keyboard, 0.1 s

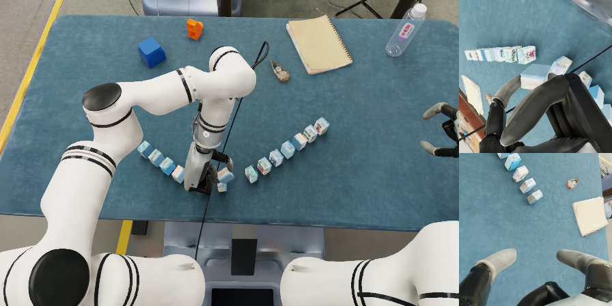R 408 636 319, -44 77 46, 5 -49 87, 46, tips 5 95 127, -4 136 139, -16 84 83, -30 82 71, -46 85 63. L -35 752 263, 49 83 26, -74 55 -39, 34, tips 19 89 125, 37 123 142, 36 81 84, 45 81 68, 59 83 57. Camera 856, -2 92 39, 100 3 0

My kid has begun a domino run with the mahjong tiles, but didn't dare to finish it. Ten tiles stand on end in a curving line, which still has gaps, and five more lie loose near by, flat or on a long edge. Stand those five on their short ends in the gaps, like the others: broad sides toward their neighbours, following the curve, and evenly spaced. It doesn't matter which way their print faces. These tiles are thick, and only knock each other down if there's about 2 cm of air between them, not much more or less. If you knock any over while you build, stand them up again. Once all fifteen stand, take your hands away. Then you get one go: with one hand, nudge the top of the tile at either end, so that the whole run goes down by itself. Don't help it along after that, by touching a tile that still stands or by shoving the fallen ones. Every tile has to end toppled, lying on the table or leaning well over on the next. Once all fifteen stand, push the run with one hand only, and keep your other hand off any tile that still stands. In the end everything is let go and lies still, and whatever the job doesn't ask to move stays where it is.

R> z7 L> d3 s2 k1 q4 x16
